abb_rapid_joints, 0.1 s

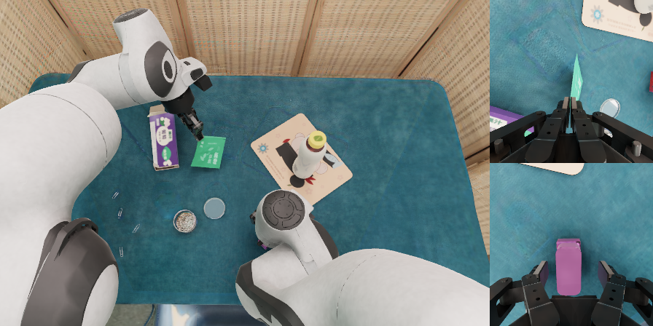R joints 9 10 12 -156 -9 164 30, 362 -93 36, -1 -1 -100, -69 -72 2, 60. L joints -15 36 9 -91 -23 111 9, 619 108 123, -27 -25 -93, -70 -61 37, 2. Camera 259 -34 842, 36 2 -93, 2 -100 -1
T_ROB_R: MoveAbsJ [8.8,10.1,12.4,-155.7,-9.3,164.4,29.5], vmax, fine, tool0;
T_ROB_R: g_MoveTo 60.3;
T_ROB_L: MoveAbsJ [-15.2,36.4,9.2,-91.0,-23.3,110.6,8.9], vmax, fine, tool0;
T_ROB_L: g_MoveTo 2.1;

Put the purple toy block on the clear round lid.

T_ROB_R: MoveAbsJ [9.3,12.2,11.5,-155.0,-10.8,166.4,30.6], vmax, fine, tool0;
T_ROB_R: g_MoveTo 60.4;
T_ROB_L: MoveAbsJ [-16.2,32.9,9.5,-93.0,-22.7,109.0,6.6], vmax, fine, tool0;
T_ROB_L: g_MoveTo 0.1;
